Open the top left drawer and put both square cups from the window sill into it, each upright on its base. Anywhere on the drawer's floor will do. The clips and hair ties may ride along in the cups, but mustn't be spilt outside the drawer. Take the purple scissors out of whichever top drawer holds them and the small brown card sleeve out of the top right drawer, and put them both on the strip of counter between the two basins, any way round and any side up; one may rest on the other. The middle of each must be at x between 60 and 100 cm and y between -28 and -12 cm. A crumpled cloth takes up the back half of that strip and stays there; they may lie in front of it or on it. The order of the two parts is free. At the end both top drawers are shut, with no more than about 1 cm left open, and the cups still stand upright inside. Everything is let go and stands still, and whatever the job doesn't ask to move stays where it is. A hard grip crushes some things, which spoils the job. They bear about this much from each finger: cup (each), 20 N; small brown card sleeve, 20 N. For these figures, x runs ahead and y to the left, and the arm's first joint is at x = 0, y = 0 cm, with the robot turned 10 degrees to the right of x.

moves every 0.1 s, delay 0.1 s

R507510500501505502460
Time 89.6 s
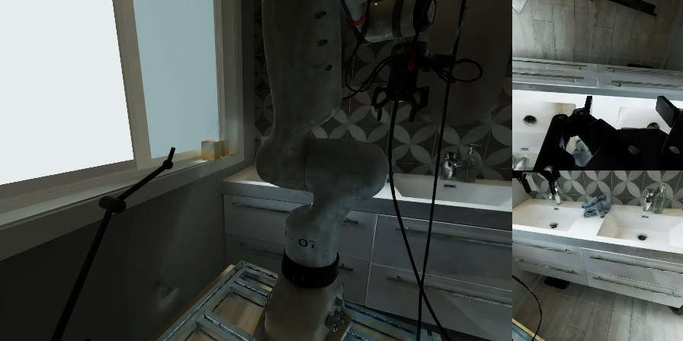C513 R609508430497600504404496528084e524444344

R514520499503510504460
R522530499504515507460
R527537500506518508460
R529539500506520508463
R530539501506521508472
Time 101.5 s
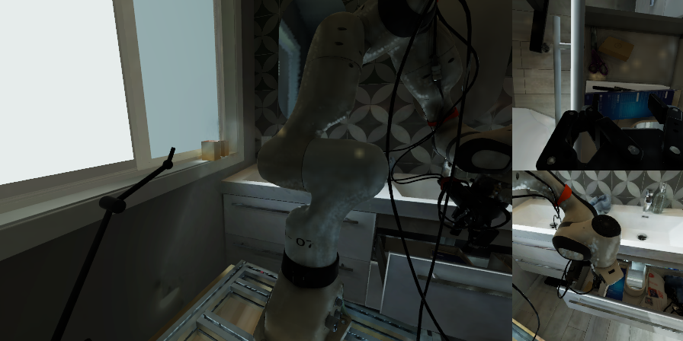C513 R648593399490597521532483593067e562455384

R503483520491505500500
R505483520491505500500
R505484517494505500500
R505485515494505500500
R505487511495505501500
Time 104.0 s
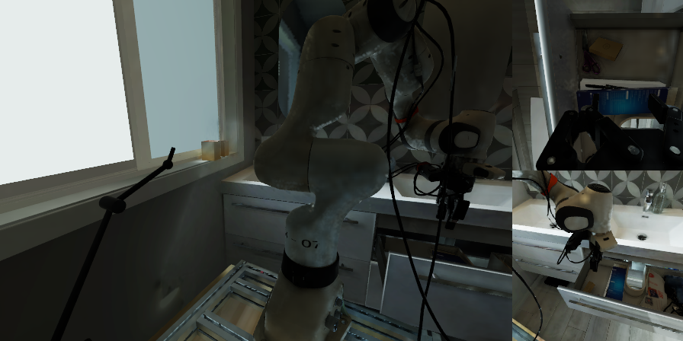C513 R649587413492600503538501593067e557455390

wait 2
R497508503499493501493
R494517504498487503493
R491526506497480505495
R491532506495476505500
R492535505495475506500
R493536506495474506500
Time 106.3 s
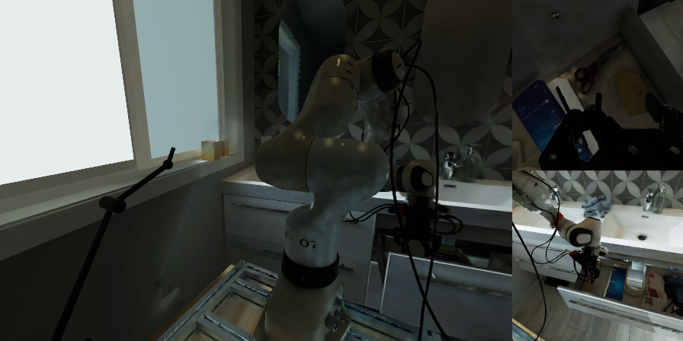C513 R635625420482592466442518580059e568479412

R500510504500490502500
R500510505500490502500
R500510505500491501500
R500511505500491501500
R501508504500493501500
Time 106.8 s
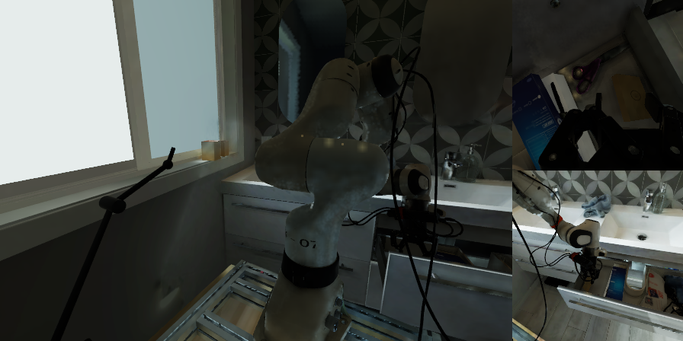C513 R634628420483591462435518574059e569481414

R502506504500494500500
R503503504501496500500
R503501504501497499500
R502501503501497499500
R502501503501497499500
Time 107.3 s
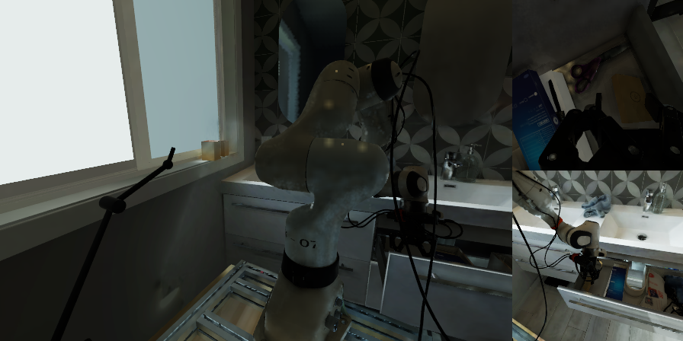C513 R634630420483591461432518571059e569483415

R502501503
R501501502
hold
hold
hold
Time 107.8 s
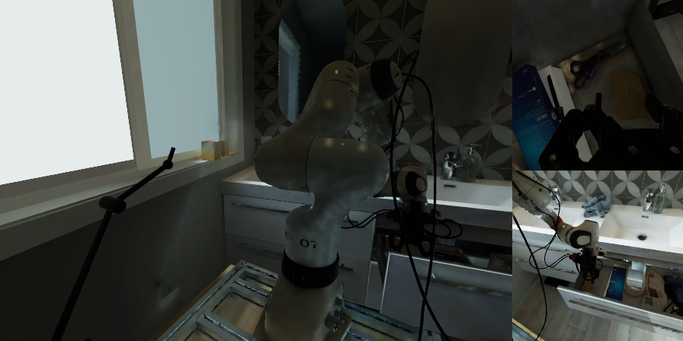C513 R635630421485591461430518570059e569483415

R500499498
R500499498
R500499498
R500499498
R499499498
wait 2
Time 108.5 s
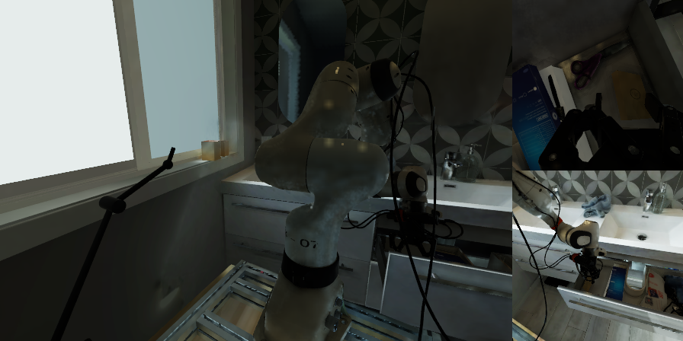C513 R635630421485591461430518570059e569483415

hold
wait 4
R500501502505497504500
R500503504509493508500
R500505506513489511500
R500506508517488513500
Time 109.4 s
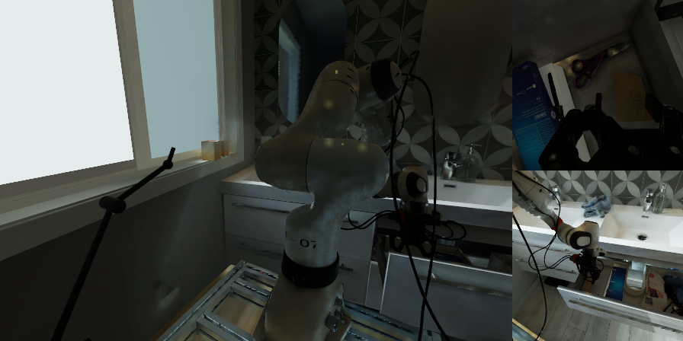C513 R635631421484591463426514566059e570483414

R500506510519488515500
R500505512519488515500
R501506514519488515500
R500508516518487514500
R497513514514491512500
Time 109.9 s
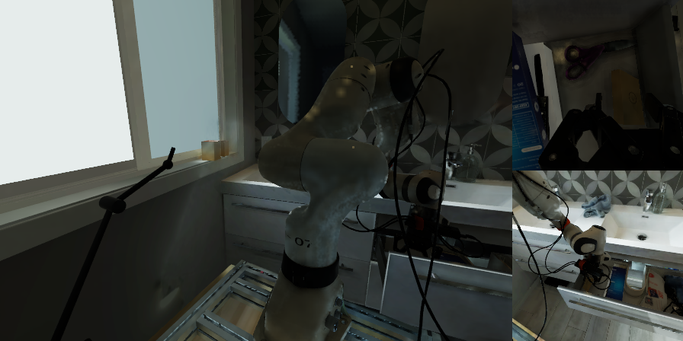C513 R635634421474594477415490552059e578483407

R494518511510494509500
R493523509507497507500
R492527508504499505500
R494527508503501503500
R496526508503502502500
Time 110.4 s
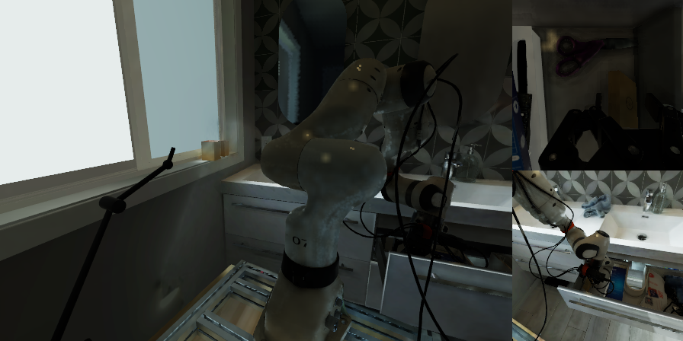C513 R632639421468593482412478543059e583485404

R498521509503502501500
R500517509503502501500
R502512509503502501500
R503508509504502502500
R507506507500504496500
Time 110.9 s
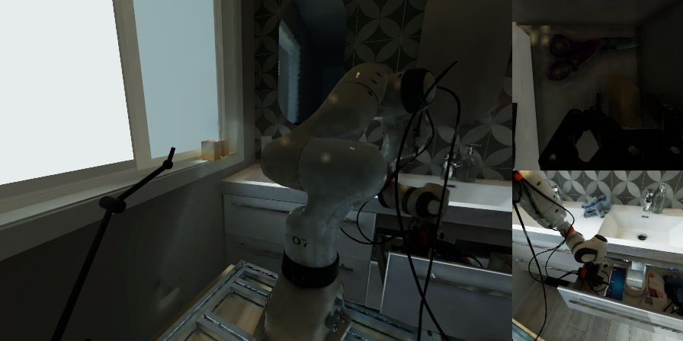C513 R630644420468593482412479543059e583488406

R511504505497506490500
R513503502493508484500
R510502499490509483500
R505501498491507486500
R505500497491507487500
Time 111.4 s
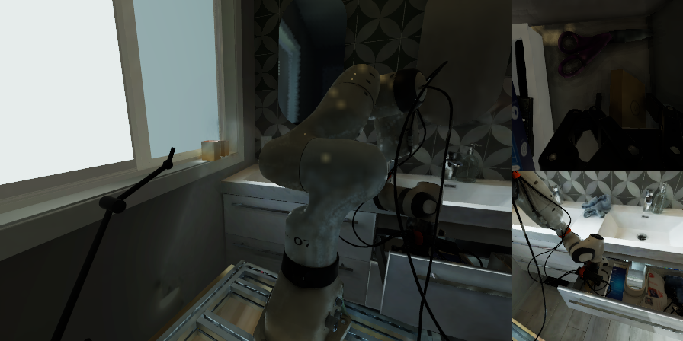C513 R634645421480596479413493548059e580488409

R507499495491507486500
R509499493491507487500
R508501494492506488500
R506502495494505490500
R505504496495505492500
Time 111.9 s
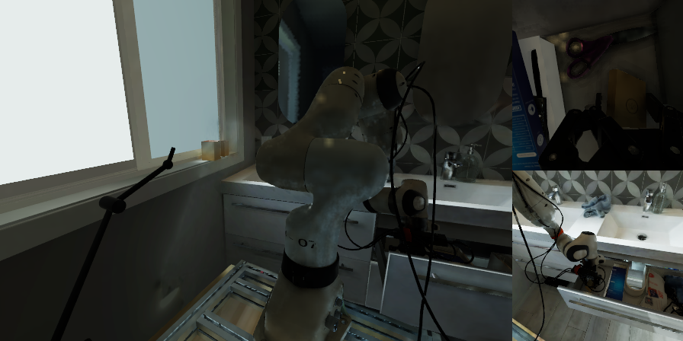C513 R636643420494595471416511553059e573488416

R504504496496504495500
R504504497497503497500
R504504498498502498500
R503504498499502498500
R503504499499502498500
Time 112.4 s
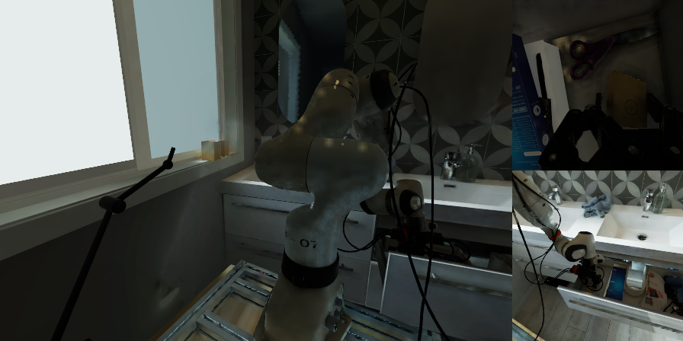C513 R637643419497595468417516554059e570489418

R502504499
R501503500
R501502501
R501501502
R501500503
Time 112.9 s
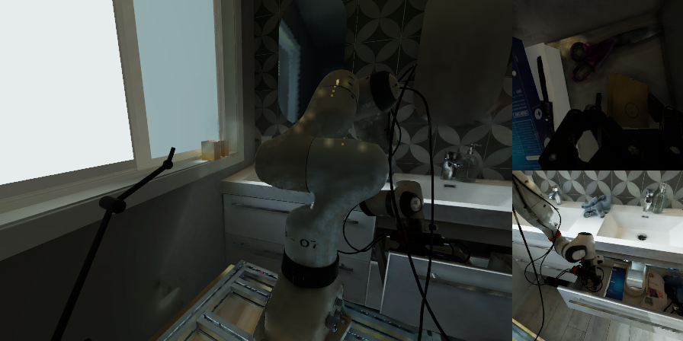C513 R637644418498594467419518555060e571490418

R501500503
R501500502
hold
hold
hold
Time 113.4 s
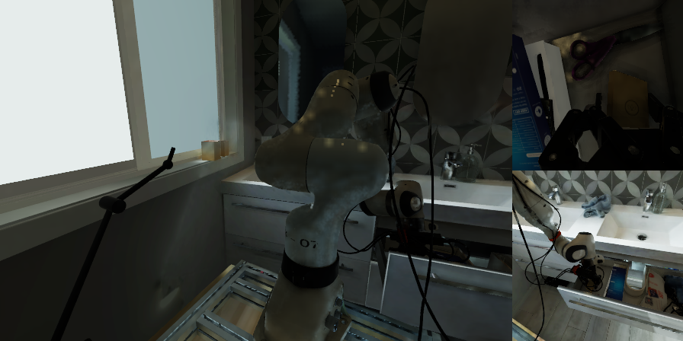C513 R638644419499595467419518555060e570490419

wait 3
R498500503
R497500506
R497500506
R497500505
R497500503
R497500501
R498500500
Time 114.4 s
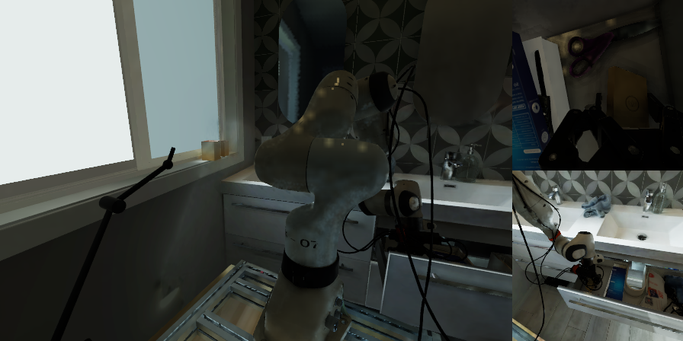C513 R638644420499595467418518555060e570490419

hold
hold
hold
R498500501502500503500
R497500502503499505500
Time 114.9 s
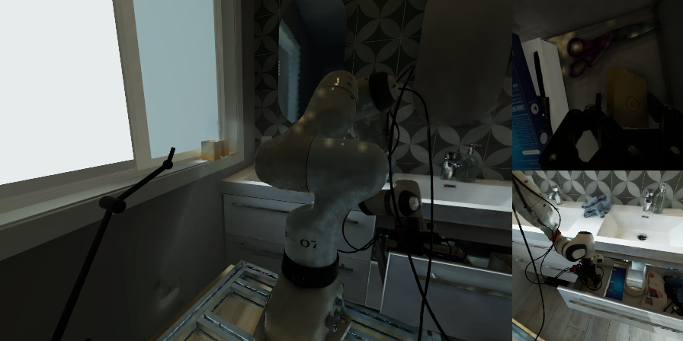C513 R637644420498594467418518555060e570490419

R498500502504498506500
R499499502505497506500
R500498501504497504500
R500497501503498503500
R499496501503498502491
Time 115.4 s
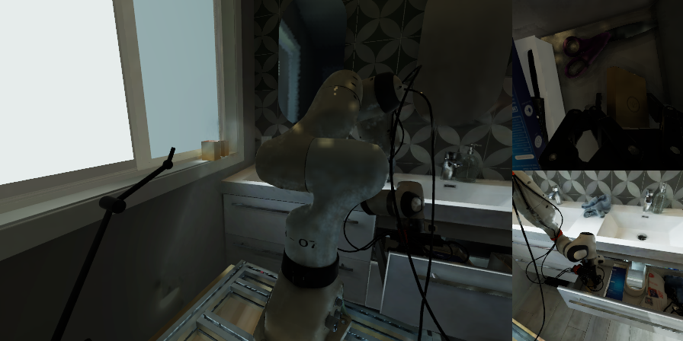C513 R637645421495595469418514555060e573490417

R498496502502498502491
R498496501502499502493
R498496500
R498497500
R498498499
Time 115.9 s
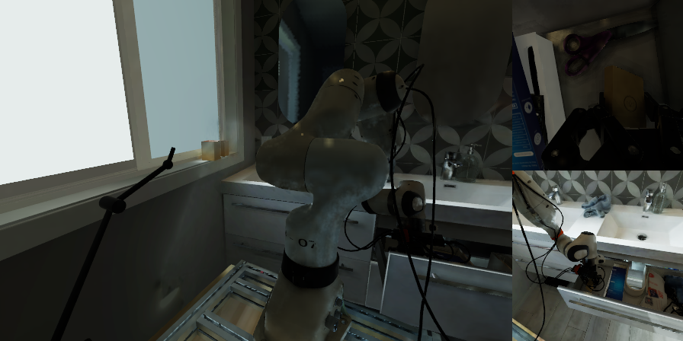C513 R637644421494595470416511554051e573490416

R498499499
R497500499
R497500499
R498500499
R500491501
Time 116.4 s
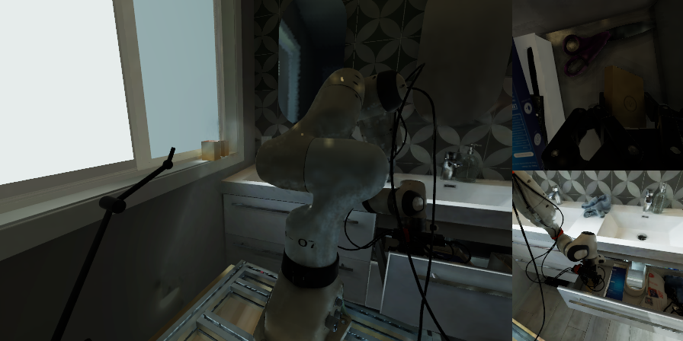C513 R636644421493595471417510554051e573489416

R502481503
R504472506
R505465506
R505462505
R505463502
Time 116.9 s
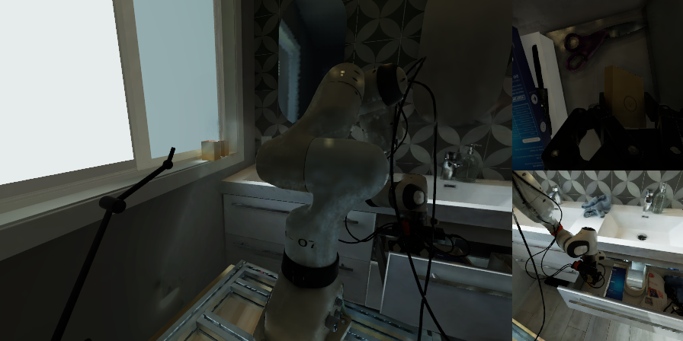C513 R637638424492596473417509555051e572485414

R504474499498498499500
R503485496497498498500
R502494493497498498500
R502498492496498498500
R503499493496498498500
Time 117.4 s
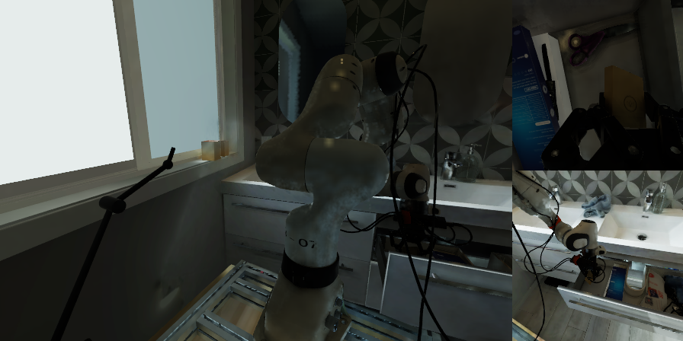C513 R637630426491596474417507556051e570479412

R505499494496498498500
R504499496497499498500
R503500498
R502501499
R501502500
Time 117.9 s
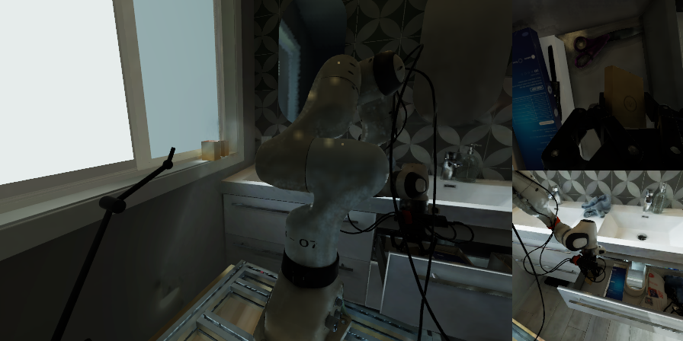C513 R638629424493596472416510553051e569479412

R501502500
R501503500
R501502500
R502502500
R502501501
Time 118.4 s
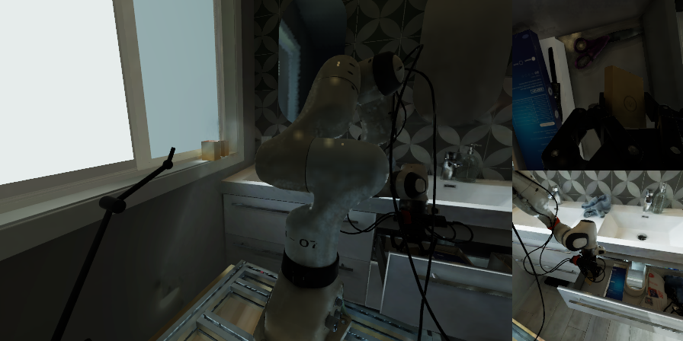C513 R638629424493595471417511554051e569479413

R502501501
R502500502
R502500502
R501488502
R500475501
R498461500
R495450501
R492444501
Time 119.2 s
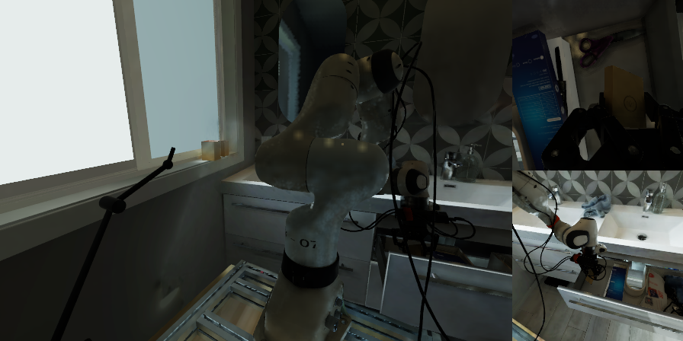C513 R639625424494595470417512554051e567477412

R488442499
R485444497
R484445496
R483447496
R484447497
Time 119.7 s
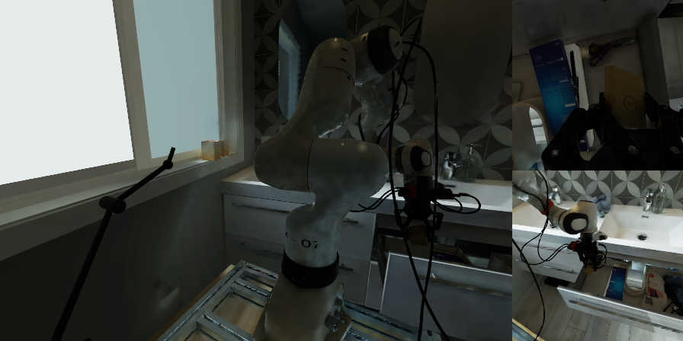C513 R640606425494595469417513554051e561467405

R484448499502502501500
R485448501502504501500
R485450505502507501500
R487451509502509501500
R490453516502513501500
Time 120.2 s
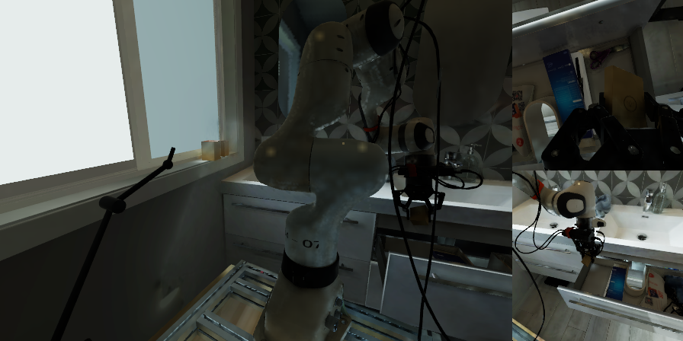C513 R638589426493595470419512557051e556459398

R494455523501517501500
R496462529501521501500
R498469535502524501500
R499478538502526501500
R501486540502527501500
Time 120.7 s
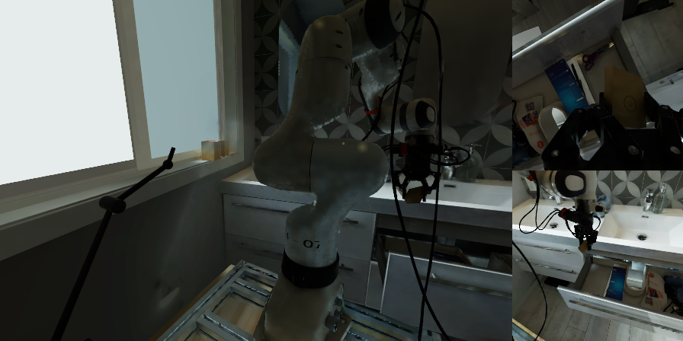C513 R637572434487595473436513576051e554456395

R503493541501528502500
R504498542501528502500
R506500542501527502500
R507500541501527502500
R508499541501528502500
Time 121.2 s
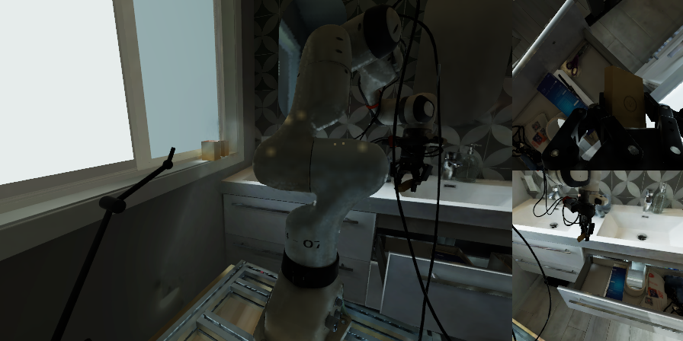C513 R637568446479596479463512592051e556460400

R508498540502528502500
R508498541502528502500
R508498541502528502500
R507497541502527502500
R507497541502527502500
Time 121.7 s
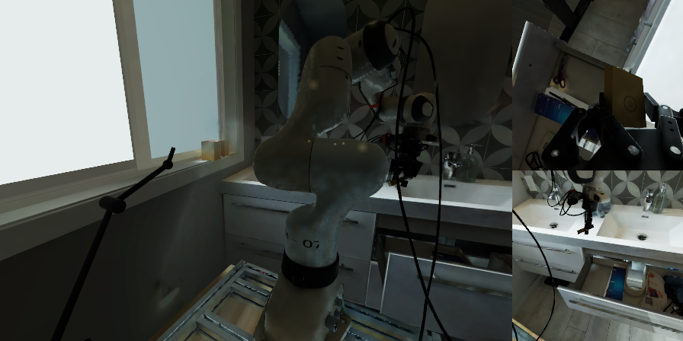C513 R639567461474596488502513599051e560467406

R507497541502527502500
R507497541502528502500
R507497541502528502500
R507496541502528502500
R507496541503528502500
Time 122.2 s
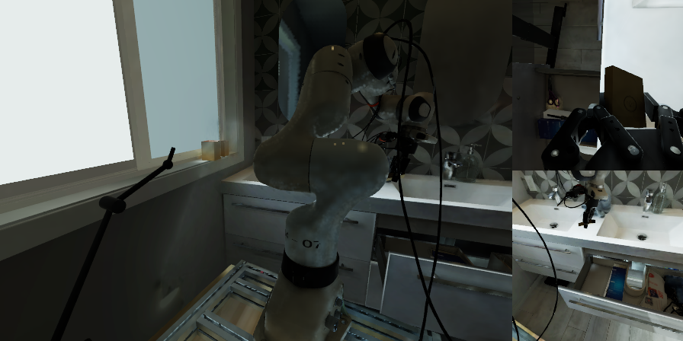C513 R641566474472596498536513592051e562472410

R507496541503528502500
R508496541503527502500
R509496541503527502500
R510497542503528501500
R510498543503528501500
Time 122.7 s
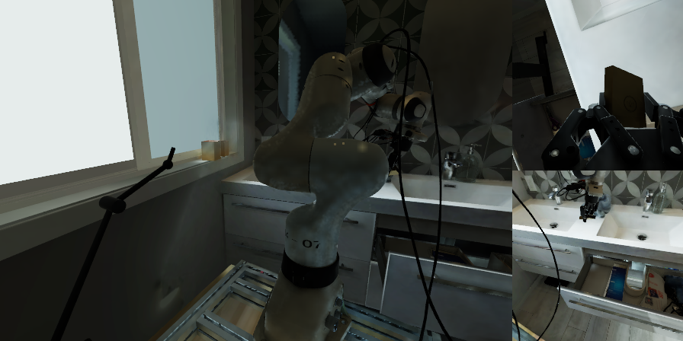C513 R642565487473596508566513574051e564476414

R512504543503526501500
R512509544503524500500
R512515539503518500500
R511519535503513500500
R510522530503509500500
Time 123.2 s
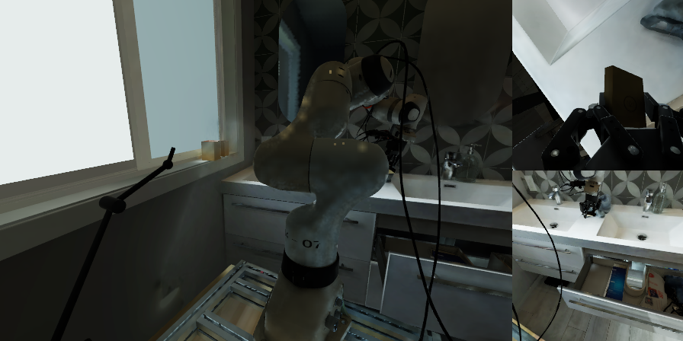C513 R644567500477596515585513551051e566483417

R510523527504506501500
R510521524504504501500
R510519522505502501500
R510514519505502501500
R508510517506501501500
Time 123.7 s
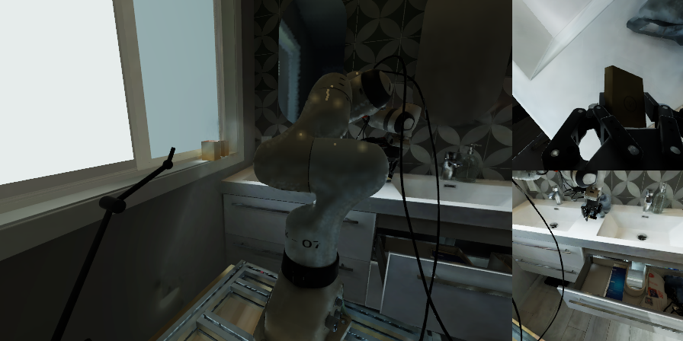C513 R646575505478597514588513546051e568491421

R506504515506501502500
R505500513506501502500
R504498512506501502500
R503497510506501502500
R502497510505501502512
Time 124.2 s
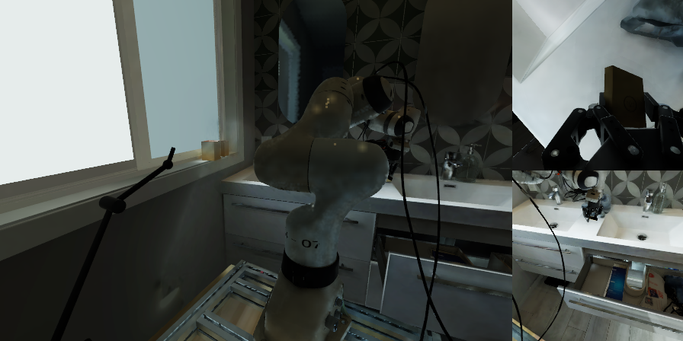C513 R647578507479597515588512546051e570494421

R501498510505501502512
R502498508504501502510
R502500505503501501500
R501501503
hold
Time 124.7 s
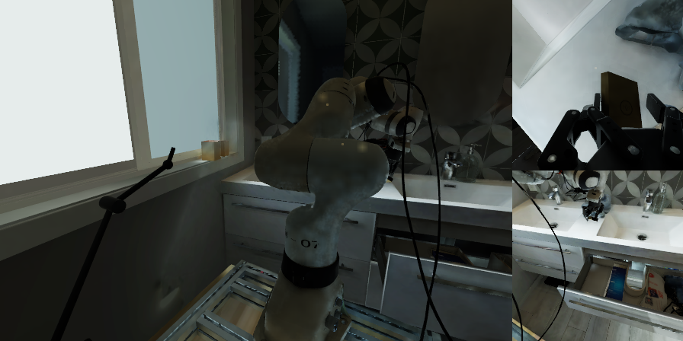C513 R648577509477596519588512546063e571494421

hold
hold
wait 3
R502490497
R504480494
R506469490
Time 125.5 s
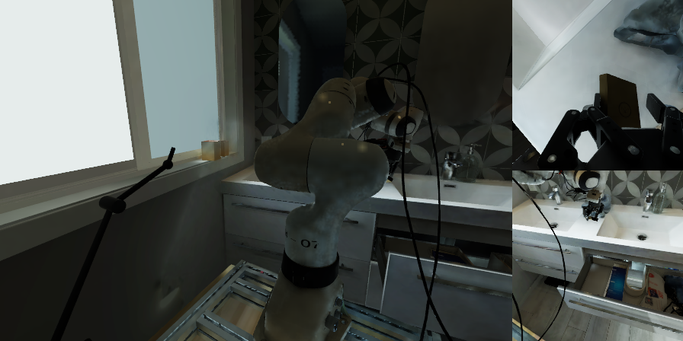C513 R648577510477595520588511546063e571495421

R506461485
R503456479
R500456474
R496459471497500502500
R492463468497500502500
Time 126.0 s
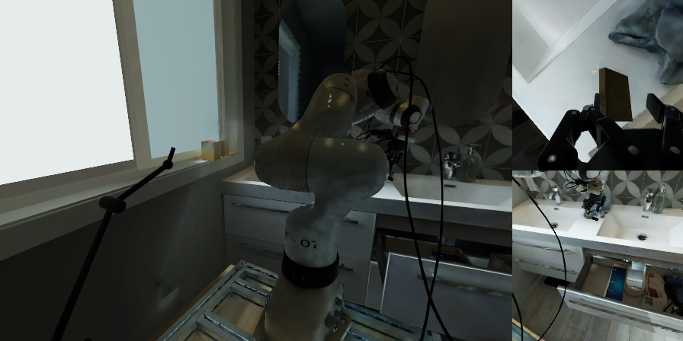C513 R651564508479595522588509546063e571491418

R491476472497500502500
R490487477497500502500
R490495481497499502500
R490500484496499501500
R491500485496498501500
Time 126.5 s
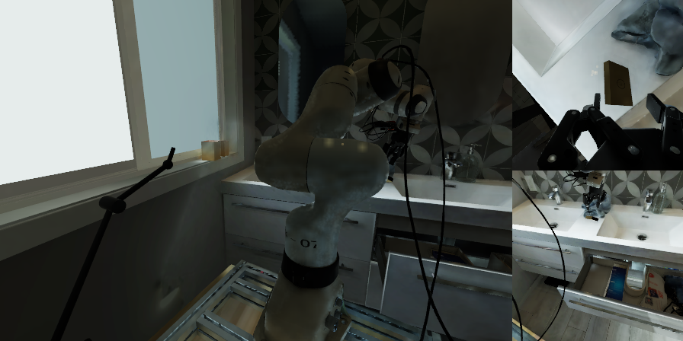C513 R651557504479595523589509545063e570485416

R492499486497498501500
R493498488
R495498490
R497499493
R499500496
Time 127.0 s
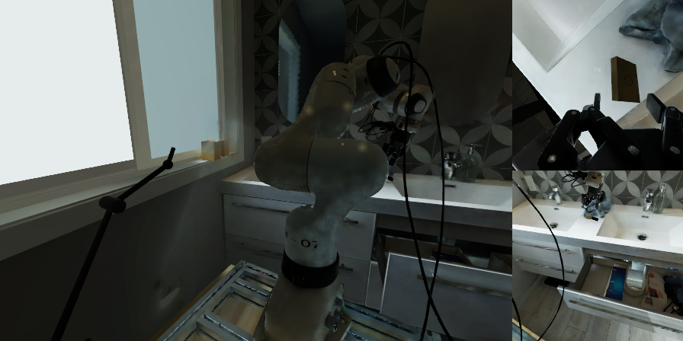C513 R649557502478595520588511546063e569483415

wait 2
R501501502
R501501502
R502501502
R502501502
R502501502
R502501502
R502501502
R502501502
R500502489498498499460
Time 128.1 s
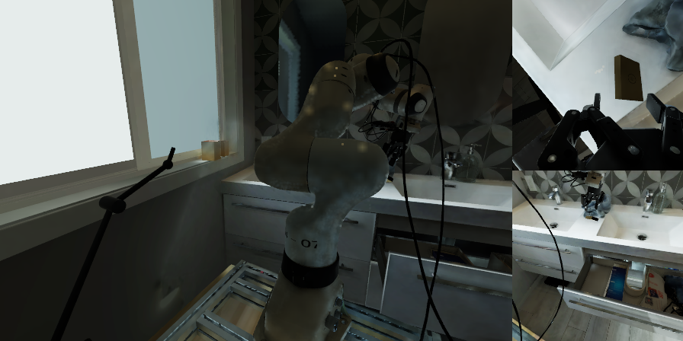C513 R648556500477595519588512546063e568482415

R498504476497495499460
R494506463496492500460
R489506455496491501460
R486504451496490501460
R483502449496490501467
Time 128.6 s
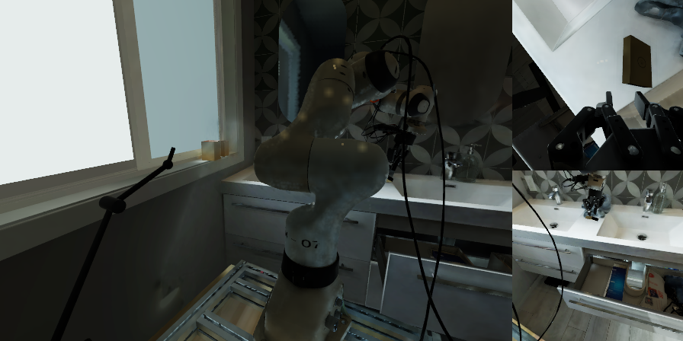C513 R649559493477596514585513551033e567480414

R481501449496490501476
R480502450496490501485
R481503451497490500494
R482504451497490500500
R482505451497490500500
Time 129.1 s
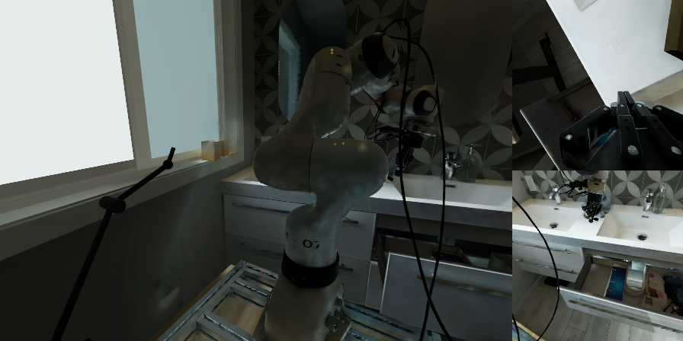C513 R646561473476597501577518562000e562471410

R482505451497490500500
R483506452498490500500
R483506452498489500500
R483509453498489500500
R484510454498489500500
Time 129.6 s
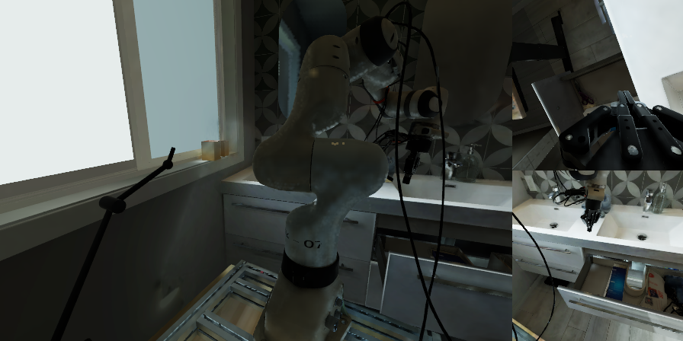C513 R643564454476597492568523570000e558464404

R485514455498490500500
R487517456497490500500
R489521458497490499500
R490524460498490499500
R492527463498490499500
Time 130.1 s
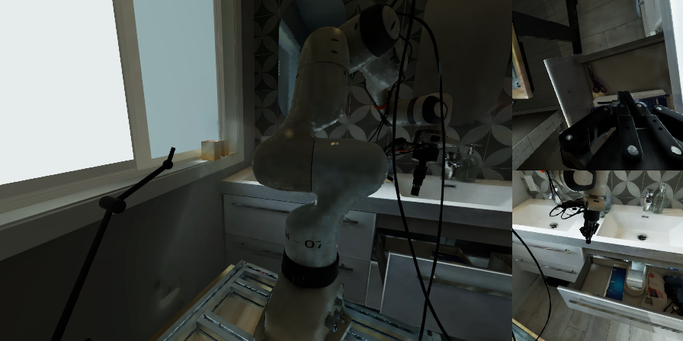C513 R641570439477596483560528575000e556460400

R493529465498490499500
R495532468498491499500
R497534471498492499500
R500537474498492499500
R503540475498493499500
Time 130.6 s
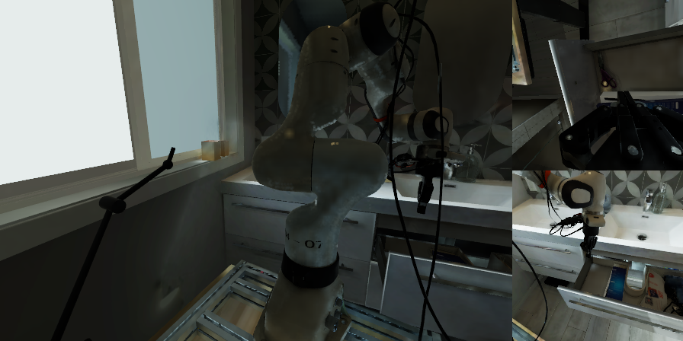C513 R639582425479595476550531581000e556460400

R506544477498493499500
R508546479498494499500
R509547482498494500500
R509548485499494500500
R509549487499495500500
